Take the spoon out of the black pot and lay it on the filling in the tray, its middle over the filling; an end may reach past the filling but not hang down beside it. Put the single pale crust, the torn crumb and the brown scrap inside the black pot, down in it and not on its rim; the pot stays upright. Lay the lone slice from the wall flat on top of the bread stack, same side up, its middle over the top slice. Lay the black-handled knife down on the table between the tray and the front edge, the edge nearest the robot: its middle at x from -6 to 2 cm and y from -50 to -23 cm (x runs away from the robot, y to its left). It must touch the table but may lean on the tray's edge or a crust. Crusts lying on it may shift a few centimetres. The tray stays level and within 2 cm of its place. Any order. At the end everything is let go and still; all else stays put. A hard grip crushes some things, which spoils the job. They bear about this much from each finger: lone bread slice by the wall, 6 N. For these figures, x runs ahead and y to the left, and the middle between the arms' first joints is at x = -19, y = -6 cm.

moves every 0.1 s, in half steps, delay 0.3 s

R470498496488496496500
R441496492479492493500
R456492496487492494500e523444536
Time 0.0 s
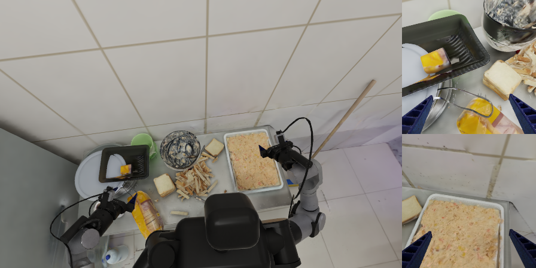C565 R586754358474562574594500533104e620750267 L406753294525559576596497471104e416710182

R458494496487492492500e526434534
R445500492479492489500
R436496493479490491500
R436494493479490491488e487428567
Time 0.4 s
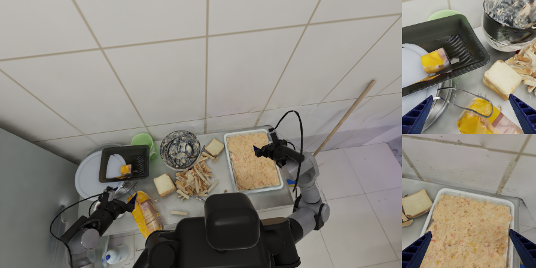C565 R577753356474571566593500537104e622742275 L406753294525559576596497471104e416710182

R432494493477488489488e481420568
R442494496480488487494
R440496496479488489486
R432496495479488489486e445448561
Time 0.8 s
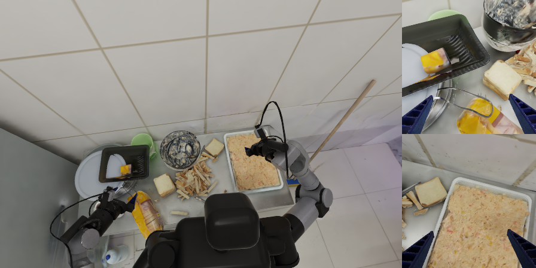C565 R563752354474582551589500545093e618729288 L406753294525559576596497471104e416710182

R440496496481490489493e453444548
R444496496482488487482
R434498495480486487482
R438496495483486490490
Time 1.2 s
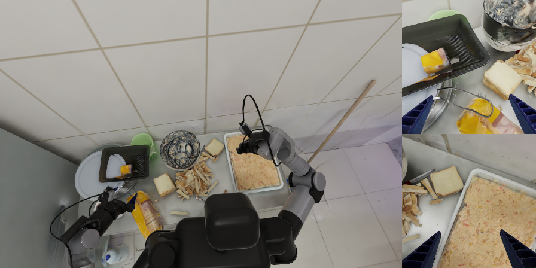C565 R550751353477590536585500552079e608719301 L406753294525559576596497471104e416710182

R440498496485486490482e442454528
R436502495487486490483e438454524
R432502497487484490491
R456502496493490493500
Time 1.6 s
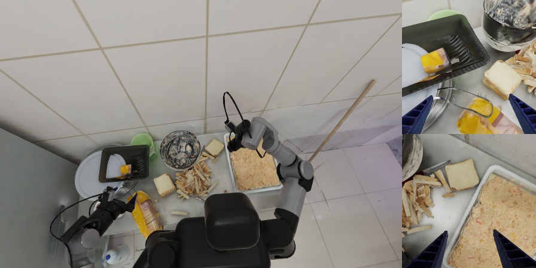C565 R537751352482596521579501561054e594712309 L406753294525559576596497471104e416710182

R458504496497490495487
R442510496497484495487e453470508
R430510494495482495493e441464506
R460506500499490496500
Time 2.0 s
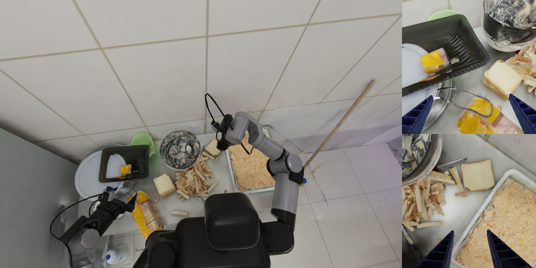C565 R526752351485598515573501569039e582706312 L406753294525559576596497471104e416710182

R456510498500490500500
R440514498502484502500
R428516494502480502500e454482498
R456510498502488500500e474474496
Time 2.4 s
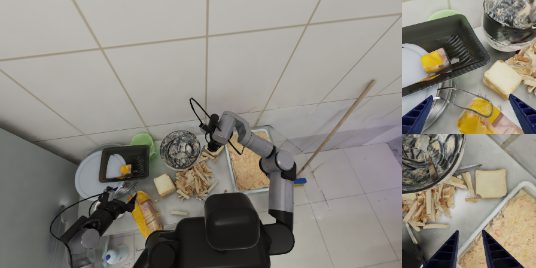C565 R514754350485598511565501576033e572702313 L406753294525559576596497471104e416710182

R460512500504488501500
R442518498505484505500
R434520493505482507500
R456512496503488505500
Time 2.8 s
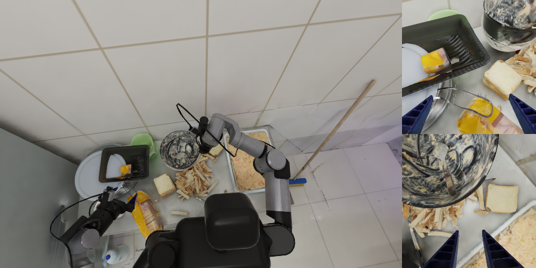C565 R502757349482598511555501583033e565700313 L406753294525559576596497471104e416710182

R464510499501490504500
R464510499501490504500
R466510497502492502500e480494495
R474508500502492502500e484492496
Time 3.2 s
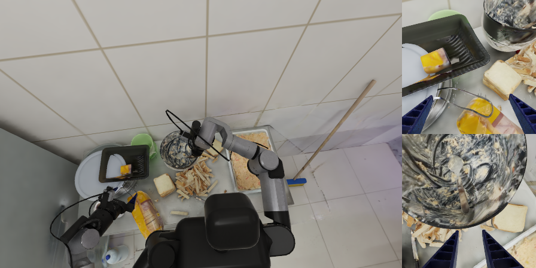C565 R490760348477597511545501589033e558702312 L406753294525559576596497471104e416710182

R482506502502494502500
R484506500502496502500
R486504498
R490504501500496500500
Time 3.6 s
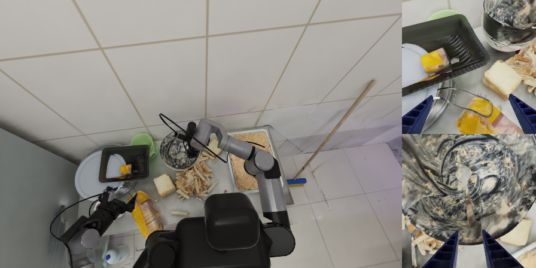C565 R485761348475596511541501591033e555701312 L406753294525559576596497471104e416710182

R490502501
R490502501502498502500
R490502501
R492504499
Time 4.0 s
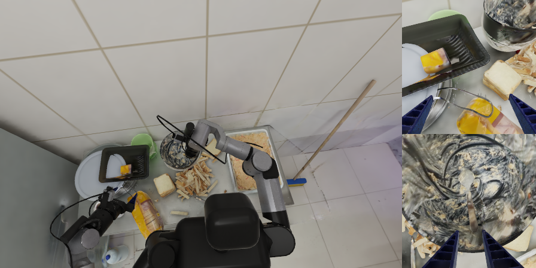C565 R483762347474596510538500592033e554702312 L406753294525559576596497471104e416710182

R494504499
hold
hold
hold
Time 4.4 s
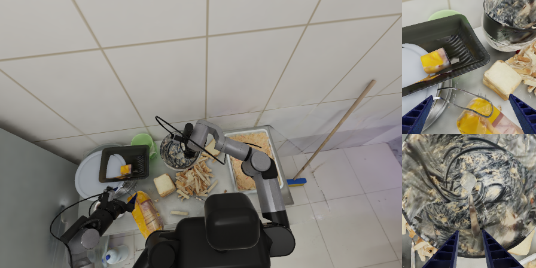C565 R481763347473596511538500593033e553702311 L406753294525559576596497471104e416710182

hold
R495528505500496502500
R490554511497494504500
R493572509495496505500
R488572511495498505500
R491560507
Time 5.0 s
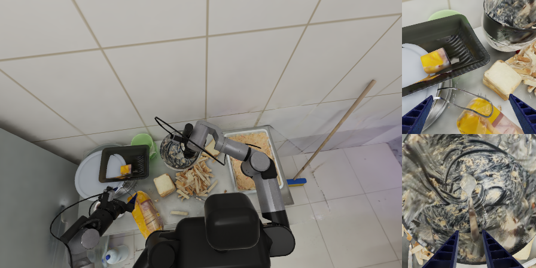C565 R480768348471595510535501594033e552705311 L406753294525559576596497471104e416710182

R493548505498500502500
R493544505
R492548503
R490546501
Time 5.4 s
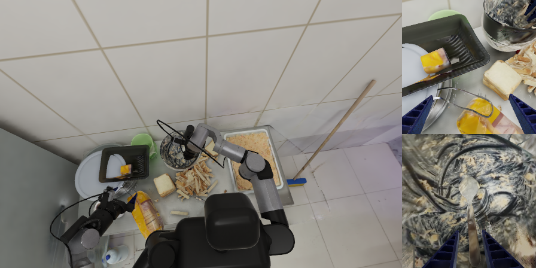C565 R477780350468594508533504594033e550712311 L406753294525559576596497471104e416710182

R496526501
R496524501
R494526501
R494530499
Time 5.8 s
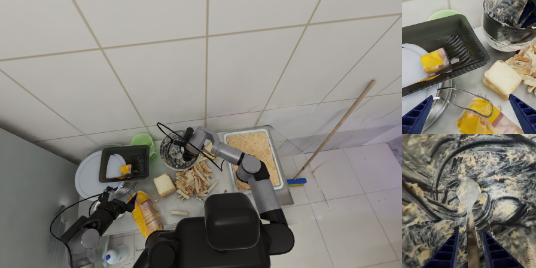C565 R475788351468594508533504594033e547716310 L406753294525559576596497471104e416710182

R498516502
R498514500
R498514502
R498516500
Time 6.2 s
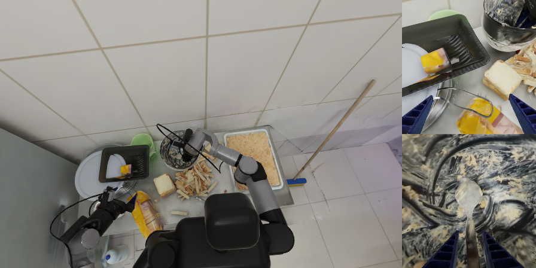C565 R474792351468594507533504594033e545718309 L406753294525559576596497471104e416710182

R500512500
R498512500
R498512500
R498512500
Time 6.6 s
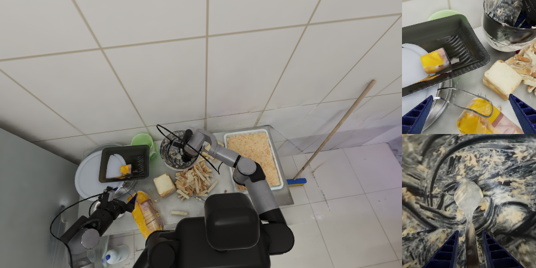C565 R473794351468594507533504594033e544719308 L406753294525559576596497471104e416710182

R500510500
R500506500500500500467e500492502
R502504500500500500467e502492502
R505500505500500498482
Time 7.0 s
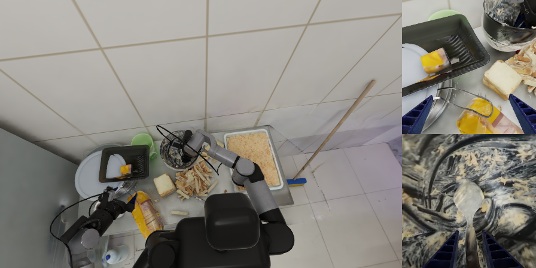C565 R473796351468594507533504594033e543720308 L406753294525559576596497471104e416710182

R502500500500500500488
R500500500500500500488
R500500498500500502488
hold
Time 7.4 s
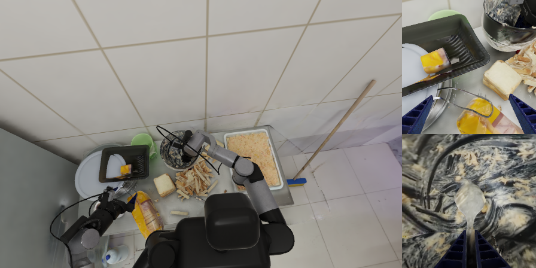C565 R473797351468595508533504594013e543719308 L406753294525559576596497471104e416710182

hold
hold
hold
R498474502
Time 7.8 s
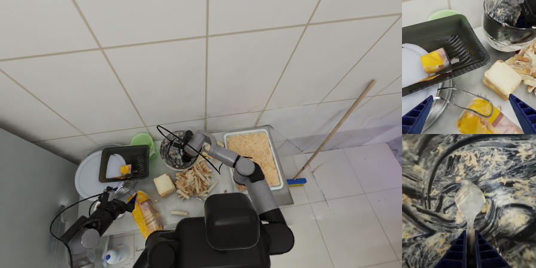C565 R473796351467594507533504594013e543718308 L406753294525559576596497471104e416710182

R494446501
R489422505
R490416503
R505416505505504507490
R522416505508508513490
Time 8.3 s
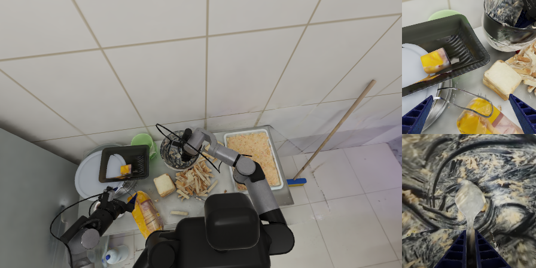C565 R472786351468594507533504594013e546713309 L406753294525559576596497471104e416710182

R544424500513508522490
R559430496518510529490
R576438492520512529490
R574442488518512529490
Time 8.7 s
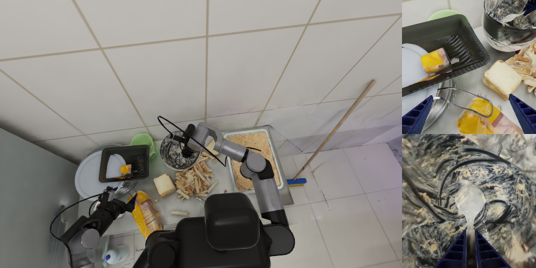C565 R479769353458589517541502591013e563708312 L406753294525559576596497471104e416710182

R572462488515510522490
R568480489512506516490
R566486491510506514490e590520462
R543490494507504509490e558518474
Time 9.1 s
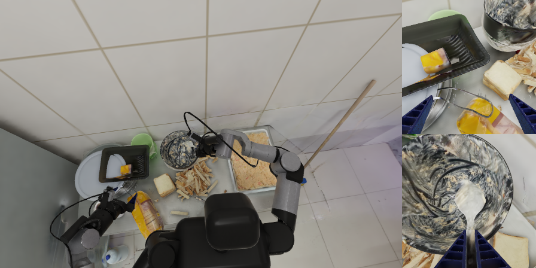C565 R495760353445577532549499587013e591707310 L406753294525559576596497471104e416710182

R544500492505502509490
R559504496507502509490
R571510498505504507490
R543506496503502505490
